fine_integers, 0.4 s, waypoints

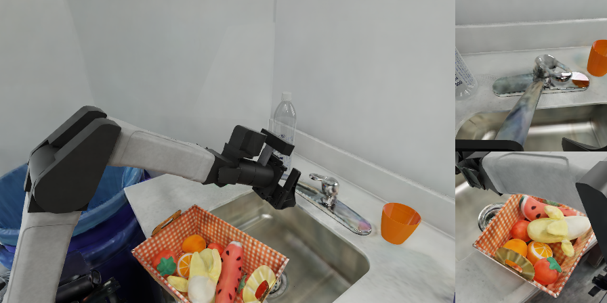R 569 38 88, 87 -7 -49, -8 -100 0, 74. Camera 188 -333 515, 45 75 -49, 85 -53 -4
56897,3756,8760,26712,-1087,15642,7400

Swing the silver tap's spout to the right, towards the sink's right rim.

56667,-5145,10352,27361,1591,16502,7400
